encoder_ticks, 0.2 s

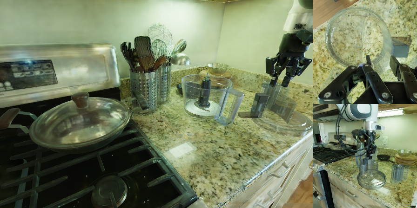R joints -5 -5 -12 -140 1 135 11, 455 -127 161, 0 3 -100, 46 89 2, 40. Camera 195 503 346, 79 -41 -45, -46 -89 0
1997,1996,1917,456,2056,3587,2173,40

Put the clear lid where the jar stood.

1986,1990,1906,440,2037,3603,2151,39
